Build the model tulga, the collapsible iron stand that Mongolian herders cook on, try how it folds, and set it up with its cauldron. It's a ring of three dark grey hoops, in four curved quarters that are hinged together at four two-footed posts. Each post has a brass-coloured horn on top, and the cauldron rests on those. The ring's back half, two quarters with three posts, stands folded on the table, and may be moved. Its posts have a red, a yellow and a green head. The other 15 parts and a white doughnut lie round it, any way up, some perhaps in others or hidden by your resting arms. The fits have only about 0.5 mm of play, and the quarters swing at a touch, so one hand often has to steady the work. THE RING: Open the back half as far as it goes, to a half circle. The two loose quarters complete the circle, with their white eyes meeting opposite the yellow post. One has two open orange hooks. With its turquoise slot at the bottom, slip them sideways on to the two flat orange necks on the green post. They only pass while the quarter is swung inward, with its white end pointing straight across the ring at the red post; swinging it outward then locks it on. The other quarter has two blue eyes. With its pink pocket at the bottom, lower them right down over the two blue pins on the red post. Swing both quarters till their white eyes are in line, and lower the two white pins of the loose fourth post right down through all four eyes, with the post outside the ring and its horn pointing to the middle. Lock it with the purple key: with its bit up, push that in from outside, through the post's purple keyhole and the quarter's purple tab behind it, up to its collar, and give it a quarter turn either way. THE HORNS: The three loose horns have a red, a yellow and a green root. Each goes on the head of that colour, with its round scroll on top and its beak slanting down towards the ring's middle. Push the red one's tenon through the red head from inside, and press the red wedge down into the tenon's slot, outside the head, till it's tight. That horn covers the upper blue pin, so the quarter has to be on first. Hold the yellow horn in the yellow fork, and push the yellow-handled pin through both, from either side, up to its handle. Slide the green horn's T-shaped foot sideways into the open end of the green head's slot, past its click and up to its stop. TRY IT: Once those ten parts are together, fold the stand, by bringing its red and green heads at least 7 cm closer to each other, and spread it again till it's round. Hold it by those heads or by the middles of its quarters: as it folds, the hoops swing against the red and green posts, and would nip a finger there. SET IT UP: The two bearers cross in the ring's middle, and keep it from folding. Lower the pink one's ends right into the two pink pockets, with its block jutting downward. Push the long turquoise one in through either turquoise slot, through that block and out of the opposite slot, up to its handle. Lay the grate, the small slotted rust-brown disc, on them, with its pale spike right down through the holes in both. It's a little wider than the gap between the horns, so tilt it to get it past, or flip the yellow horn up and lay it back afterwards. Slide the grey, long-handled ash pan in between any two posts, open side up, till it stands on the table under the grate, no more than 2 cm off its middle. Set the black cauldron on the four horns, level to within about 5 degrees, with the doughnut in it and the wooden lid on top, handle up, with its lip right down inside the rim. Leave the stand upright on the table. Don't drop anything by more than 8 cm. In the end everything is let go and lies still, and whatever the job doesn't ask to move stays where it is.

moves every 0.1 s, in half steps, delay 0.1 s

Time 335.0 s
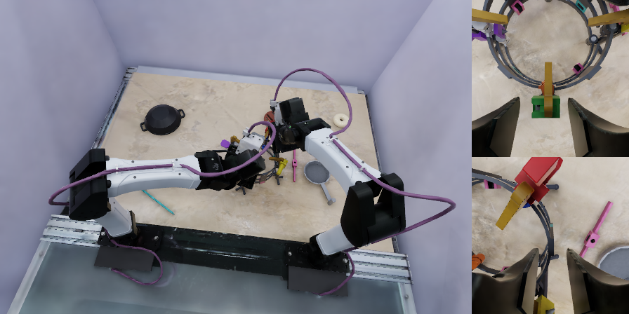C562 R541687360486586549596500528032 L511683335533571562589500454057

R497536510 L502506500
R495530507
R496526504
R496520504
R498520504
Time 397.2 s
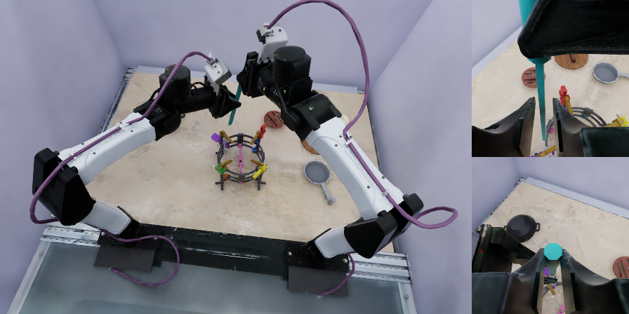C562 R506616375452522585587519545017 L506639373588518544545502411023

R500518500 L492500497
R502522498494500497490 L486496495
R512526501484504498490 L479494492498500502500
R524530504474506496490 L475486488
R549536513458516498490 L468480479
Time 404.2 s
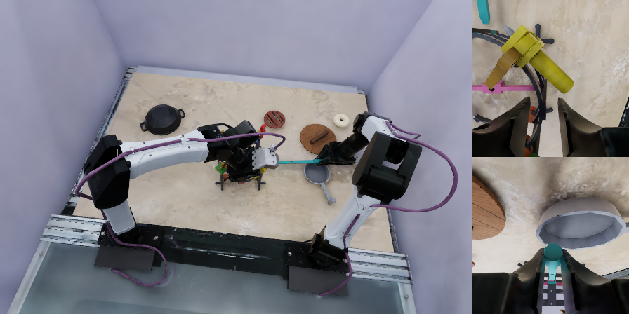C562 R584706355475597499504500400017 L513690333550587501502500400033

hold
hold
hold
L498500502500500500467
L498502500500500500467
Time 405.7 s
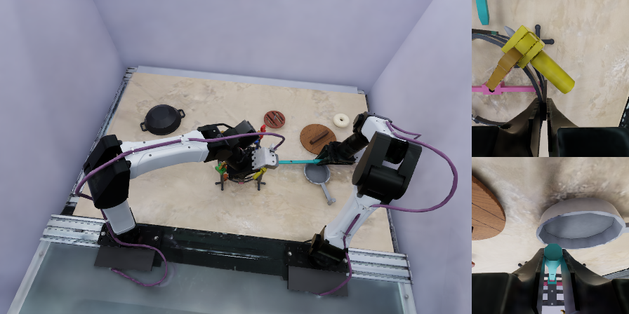C562 R584706355475597499504500400017 L513690333550586501502500400008

R493502495499508490490 L498500500
R491500493499506492490
R493498491500506496490
R495500490
R495500488
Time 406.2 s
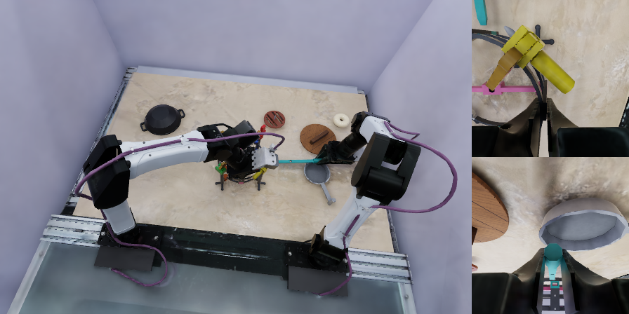C562 R584706356479598500501500400017 L513690333551586501502500400008

R493500489
R495500490
R495500494
hold
hold
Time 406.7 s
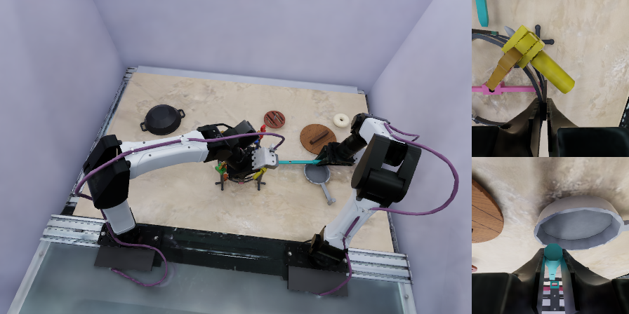C562 R583706355480598500499500400017 L513690333551586501502500400008

hold
hold
hold
hold
R506500499498498502490
R510500501498496504490
R504500500
R496500500
R490498501
R492500501
R494500501
R494500501
R496498500
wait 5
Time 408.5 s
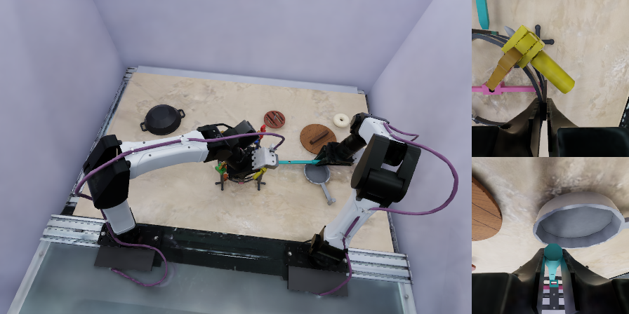C562 R582705355479598500500500400017 L513690333551586501502500400008

R500506500
R500508498
R500506498
hold
hold
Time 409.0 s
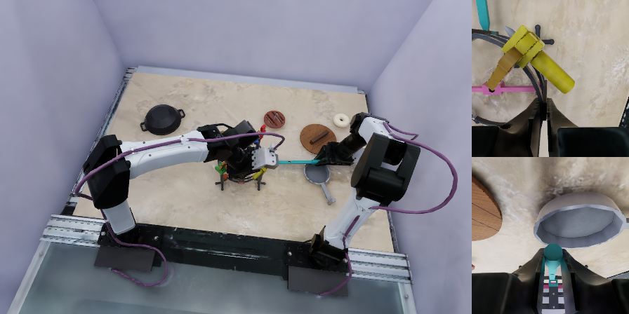C562 R582706355478597499501499400017 L513690333551586501502500400008

hold
R508500499500500502490
R514500499
R520502496500502504490
R516502497
R510500497
R500500498
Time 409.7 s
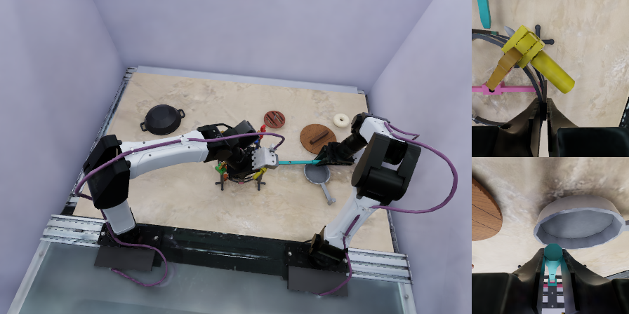C562 R583706355476597499502499400017 L513690333551586501502500400008

R492500499
R492500499
hold
R498500496
R498500496
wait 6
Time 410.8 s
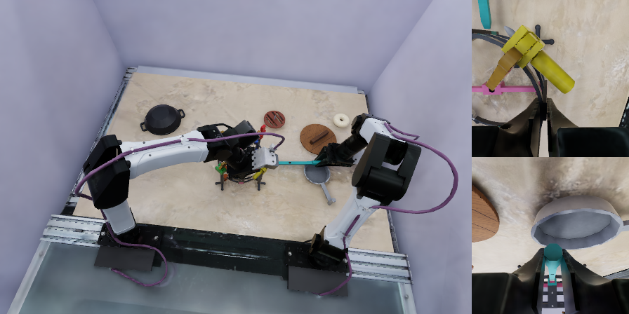C562 R582707354475597498501498400017 L513690333551586501502500400008

R500496504
R500496504
R500496504
R500496504
R500494504
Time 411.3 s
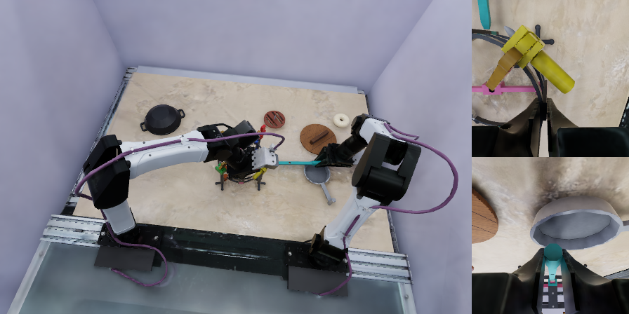C562 R582707354476597498500498400017 L513690333551586501502500400008

R500496502
hold
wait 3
R498500502500496502490
hold
R496500502
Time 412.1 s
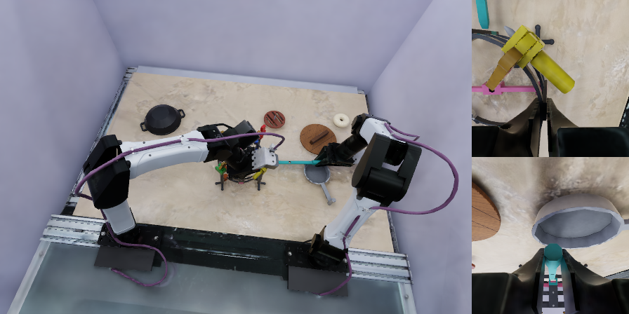C562 R582706354476597499501499400017 L513690333551586501502500400008

R494500503
R492500503
R492500501
R494500501
R492500501
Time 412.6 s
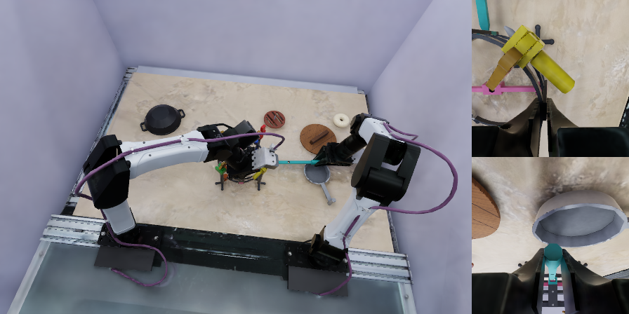C562 R581706354475597499502499400017 L513690333550586501502500400008

R490500501
R488500499
R488500499
R490500499
R492502499
R498502496
R500502496
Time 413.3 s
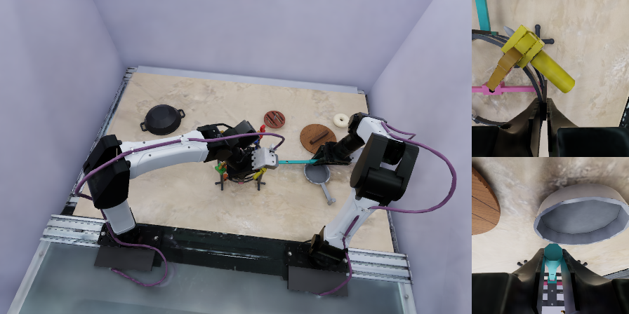C562 R580706355475597499503500400017 L513690333550586501501500400008

hold
hold
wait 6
R492500501
R480500500
R468500499
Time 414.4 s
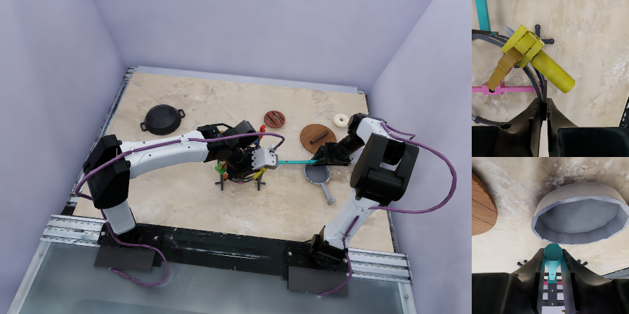C562 R579706354475597499502499400017 L513690333550586501501500400008

R460502502
R458502502
R460502502
R462502502
R462502502
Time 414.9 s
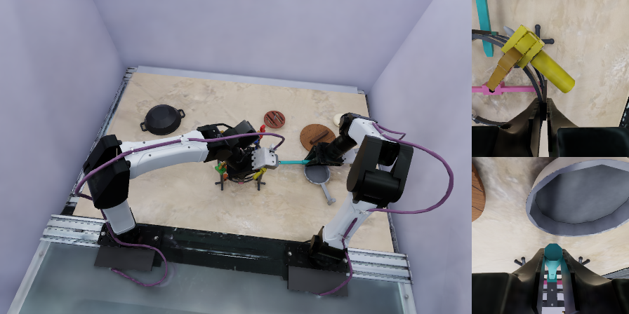C562 R571706354475597499502499400017 L513690333550586501501500400008

R462502502
R464502501500502500490
R472502501
R478502502
R482502504
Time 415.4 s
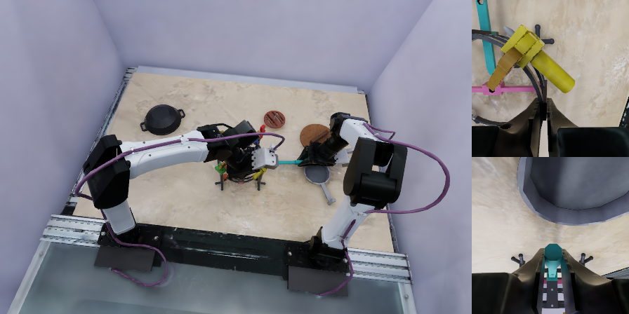C562 R565706354475597499502499400017 L513690333550586501501500400008

R484502503
R484502503
R484502503
R486502503
R484502503
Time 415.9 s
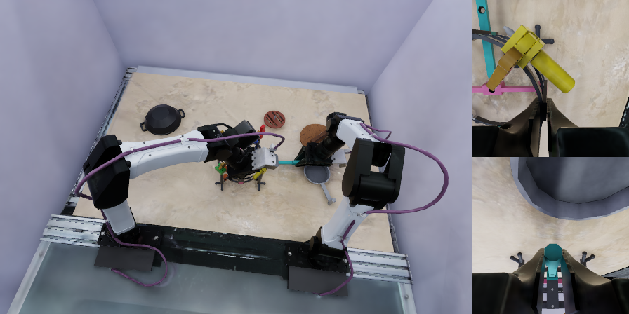C562 R563706354475597498501499400017 L513690333550586501501500400008

R486502503
R488502505
R492502505
R496502504
R496502504
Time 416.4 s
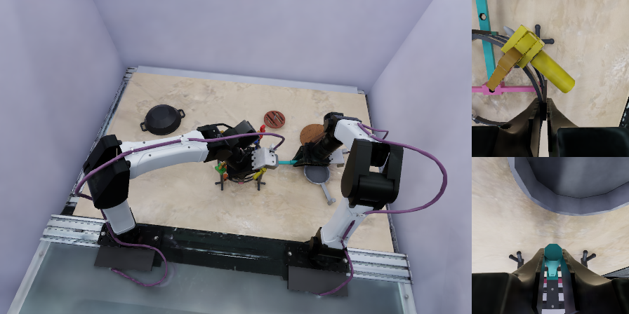C562 R561706354475597498501499400017 L513690333550586501501500400008

R496502504
R496502504
R498502504
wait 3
R486502499
R472502501
R460502500
R456502500
R460500500
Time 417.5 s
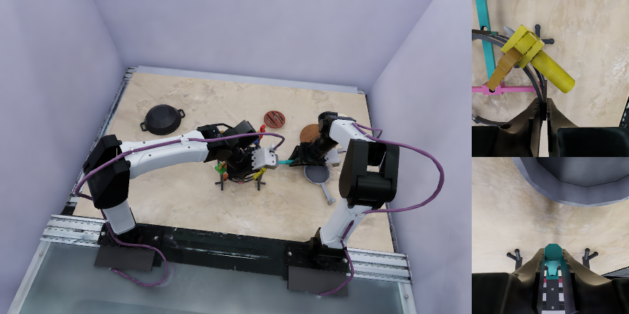C562 R556706354475597498502499400017 L513690333550586501501500400008

R460500502
R460500500
R462500500
R472500501
R478500500
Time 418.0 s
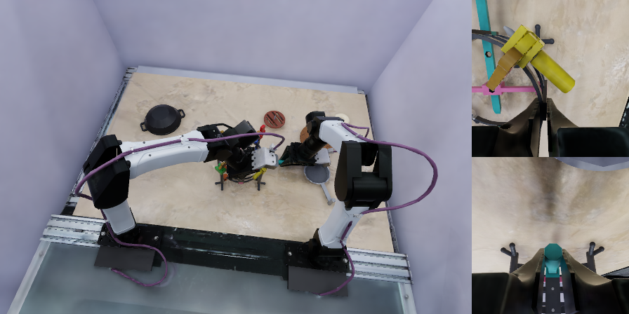C562 R548706354475597498502499400017 L513690333550586501501500400008

R482500500
R482500502
R482500502
R482500502
R482500502
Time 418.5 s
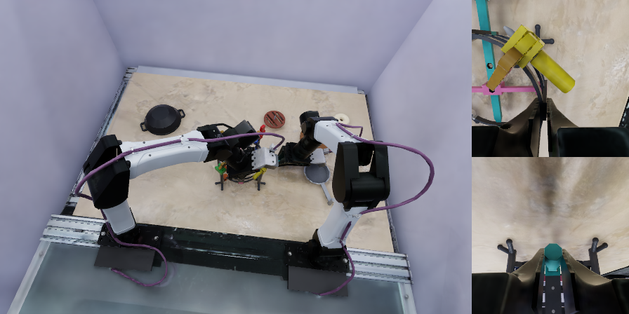C562 R545706353475597498502498400017 L513690333550586501501500400008

R484500501
R490500503
R496500502
hold
hold
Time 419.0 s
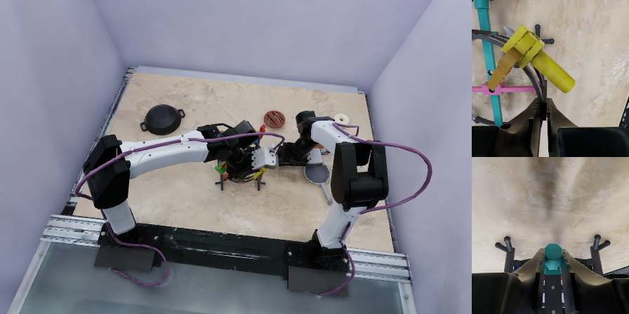C562 R543706353475597498502498400017 L513690333550586501501500400008

R506500503504502498490
R512502503
R516502502504502496490
R510500503
R502500502
R496500500
hold
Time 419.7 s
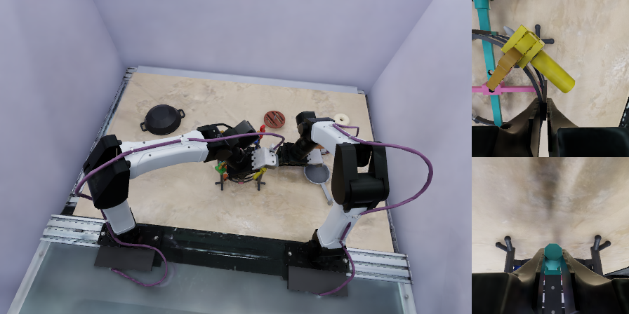C562 R542706353476597499501499400017 L513690333550586501501500400008

hold
hold
R504502502
R504502502
R504502502
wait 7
R500500502
R496500502
R492500501
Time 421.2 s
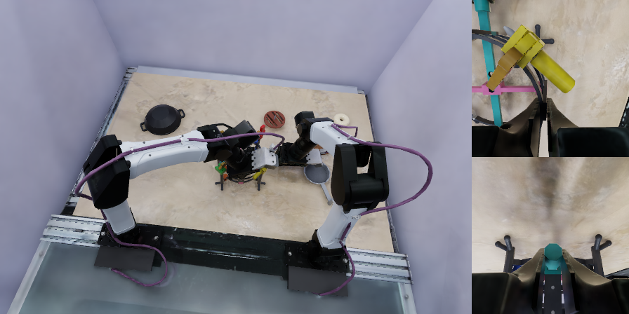C562 R542706353476597499501500400017 L513690333550586501502500400008

R488502501
R486502501
R486502501
R490502503
R492502503
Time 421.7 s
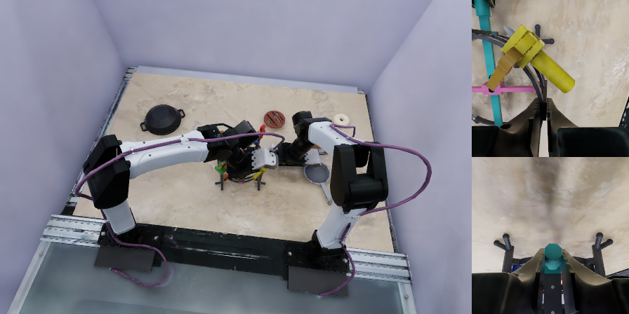C562 R540706353477597499501500400017 L513690333550586501502500400008

R494502503
R494502503
R496502502
R496502502
R496502502
R496502502
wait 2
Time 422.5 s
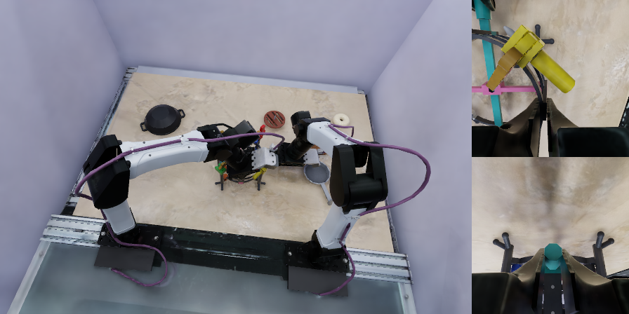C562 R539706353477597500501500400017 L513690333550586501502500400008

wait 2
R494500503
R488500501
R486500501
R482500502
R480500500498500502490
R482500502
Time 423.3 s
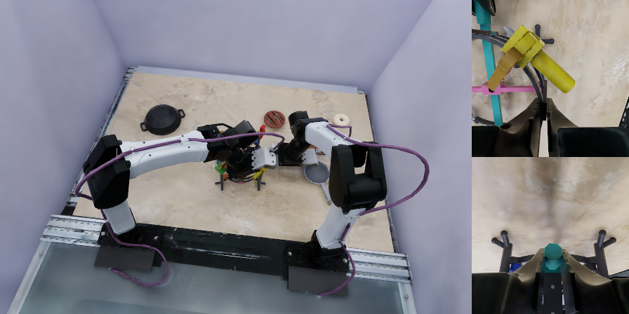C562 R537706353477597500501500400017 L513690333550586501502500400008

R488498501
R492500501
R494500501
R494500501
R494500501
R496500500
R496500500
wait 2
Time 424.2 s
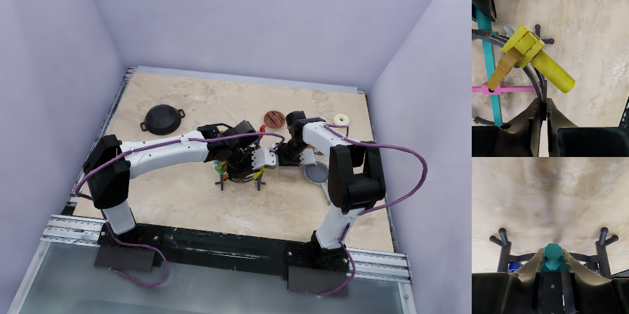C562 R536706353477597500501500400017 L513690333550586501502500400008

hold
hold
hold
R498500502500500502526 L500500500500500500527
R498500500500500502526 L500500500500500500527
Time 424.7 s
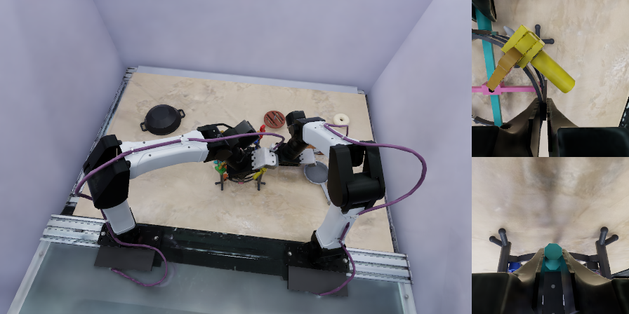C562 R536706353477597499501500400018 L513690333550587501502500400009

R500498498500498502523 L500500498500500500524
R499494492 L504500498
R507486489 L502490500500500498500
R513480489496496500500 L498482500
R519472486 L496474498498500500500
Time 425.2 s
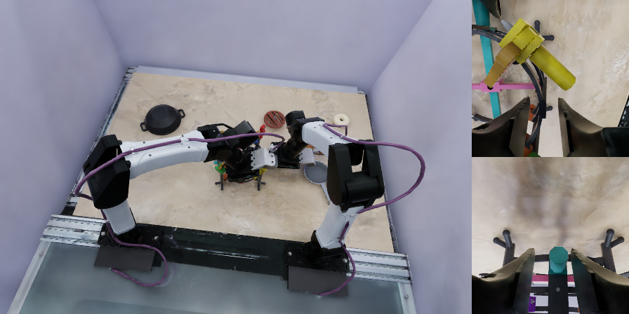C562 R536707355477597501500501400041 L511690333548588501502500400034

R520466482494494501500 L496464498
R532456477494494501500 L496444500
R540444472494492501500 L496430500500500496500
R541430484500490504500 L492414503
R540418494509486505500 L490402503501496494500
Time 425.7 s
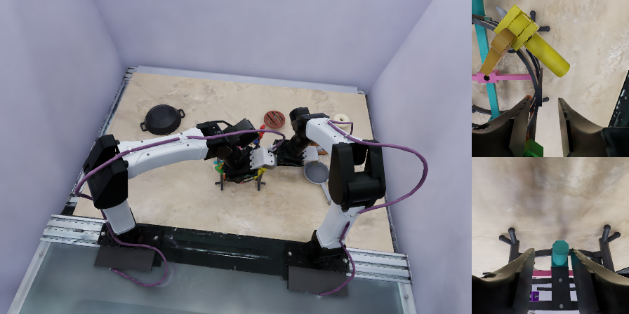C562 R539703355477597499499499400041 L509687332545589499502498400034

R526428520534470515500 L456400506501482494500
R515444537554456523500 L422402507502468496500
R511462549575442527500 L376402510502452498500
R509476557589434530500 L348406512502440500500
R510480559599428523500 L328430508498434502500
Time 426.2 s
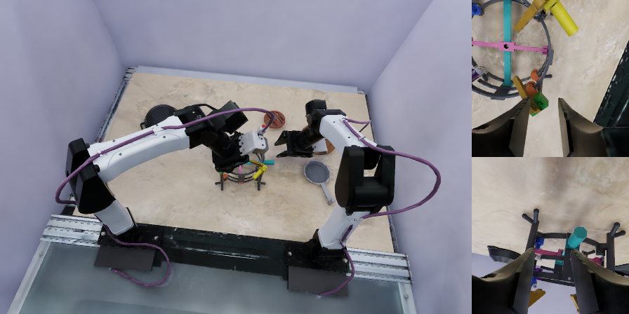C562 R545696363464592518514524404041 L496669335546588509520500402034

R508476566606428518500 L322450505495432507500
R507470570611428510500 L322472505495434507500
R506472568615428505500 L324484506495434507500
R508480564614430499500 L326502506494436505500
R510490559614434493500 L328510508496438502500
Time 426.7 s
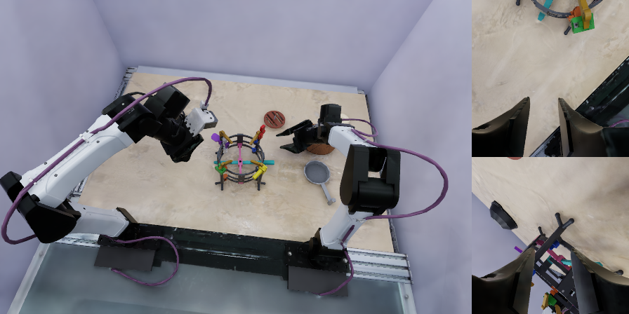C562 R547695376445569547538571441041 L461661339535590527560500420034

R511494555613438487500 L344522509496442500500
R511488553617440483500 L360528509498450500500
R511484555621442479500 L398532506498464500500
R513482551622444475500 L426534503500476498500
R512484547622448471500 L466522501502490496500
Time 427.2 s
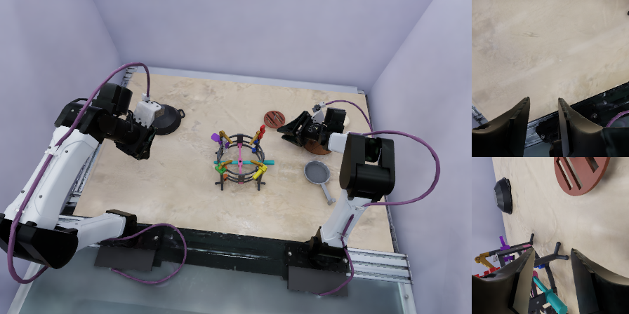C562 R549698386431540560552585502041 L432666341520592535586501449034

R514482545622452469500 L492510503504500496500
R514480547623454464500 L507498507507504493500
R517476549625456462500 L511496509507506493500
R519472554625460460500 L511496509507506493500
R519470554625462458500 L511496509508504495500
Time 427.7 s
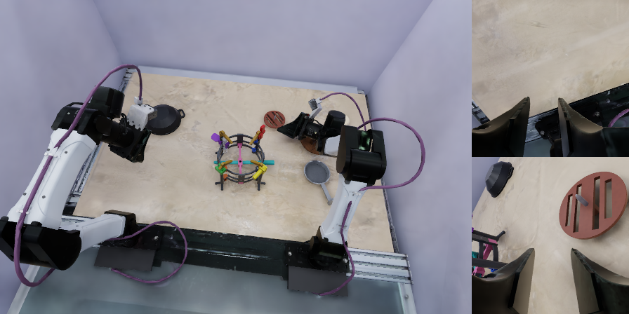C562 R550701395420516558555559559041 L430668340519592534587500451034

R519474548615468461500 L509496507508504495500
R518480543605472464500 L507498505506502497500
R517484533584480470500 L504498504
R519488526564486476500
R517484514545492484500
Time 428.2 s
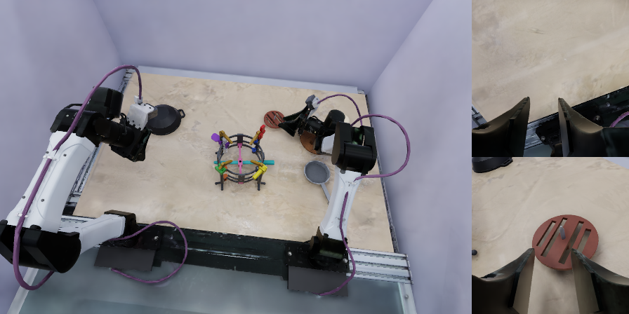C562 R551702403413502549549515586041 L431667341522590537586500450034

R515482509531496487500
R514484503521500492500
R514488503517500492500
R514488503516500495500
R514490503514500495500
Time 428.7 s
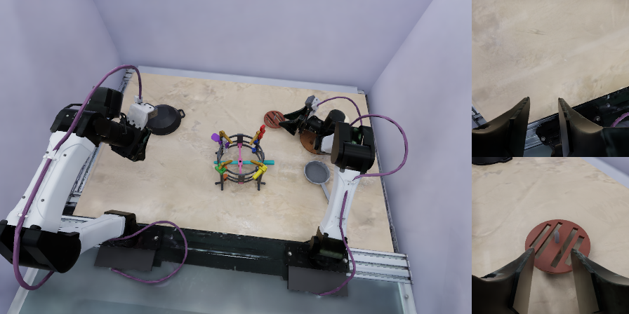C562 R551701403412500547547505588041 L431667341522590537586500450034

R512490503512502495500
R508494503508502497500
R502494502
R498494500
hold
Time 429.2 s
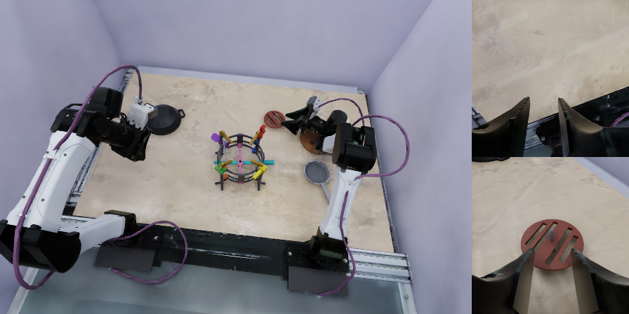C562 R553700404412499548548500588041 L431667341522591537586500450034

hold
hold
R483504508496500500489
R471508517496500500489
R462510522494498501492
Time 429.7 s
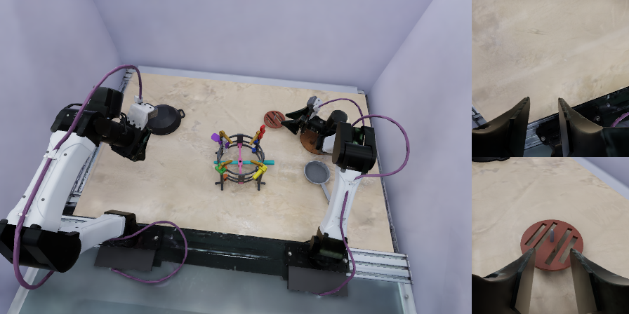C562 R553700404412499548548499588031 L431667341522591537586500450034

R464510521
R463520517492500501500
R469530513490500503500
R473532513490502503500
R473530515490502503500
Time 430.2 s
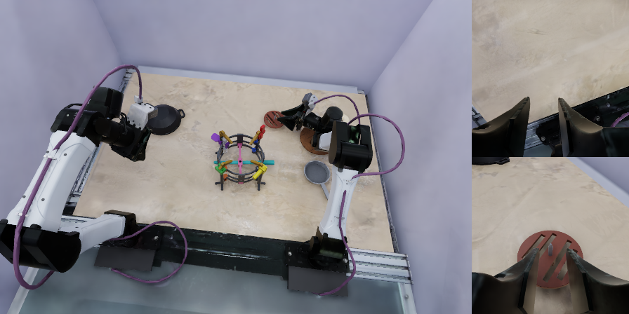C562 R549699407412499547547498588031 L431667341522591537586500450034

R473524513492502501500
R471518515494500501500
R475518512492500501500
R479520510492500501500
R484522505492502503500
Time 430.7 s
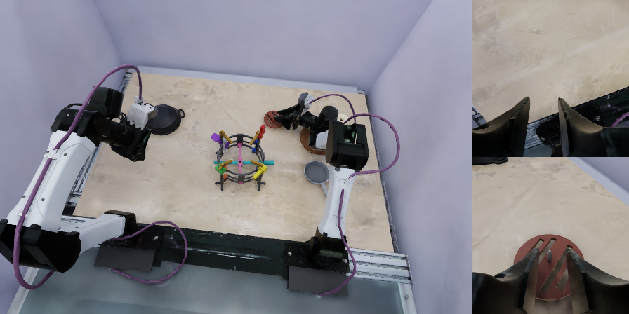C562 R546701409412499547547498588031 L430667341521591537586500450034

R486522503492502503500
R488520503492502503500
R488516503494500501500
R488512503
R492506503
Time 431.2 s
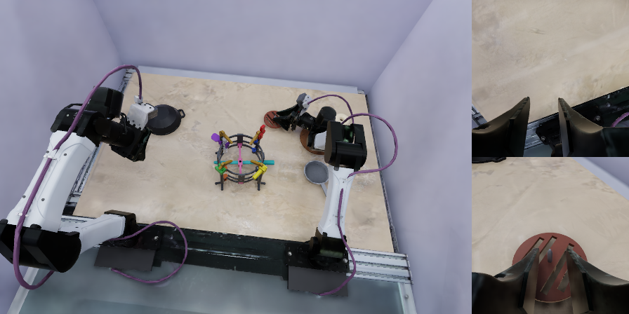C562 R545703409412500548548500588031 L430667341521591536586500450034

R496504500
R500504500
R502504500
hold
hold
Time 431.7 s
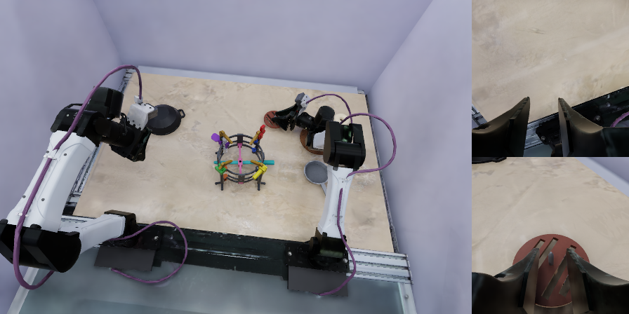C562 R544703409412500548548502588031 L430667341521591536586500450034

hold
hold
hold
R502500500500500500469
R502500500500500500469
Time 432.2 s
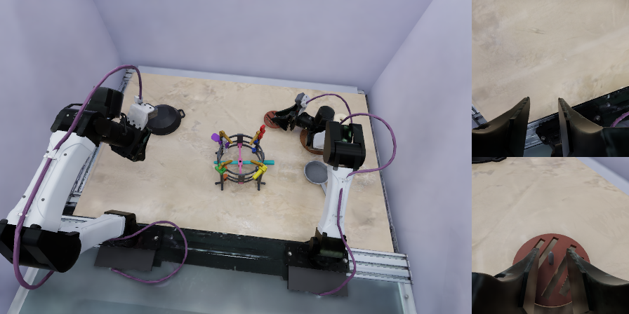C562 R544703409412501548548502588020 L430667341521591536586500450034

R502500500500500500480
R502500500500500500495
R502500500500500500495
R502500500500500500495
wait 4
R500484498494500503495 L514492499502514500505
R500466496488500503495 L530484497504530502505
R490436481471498509495 L558468499510552503500
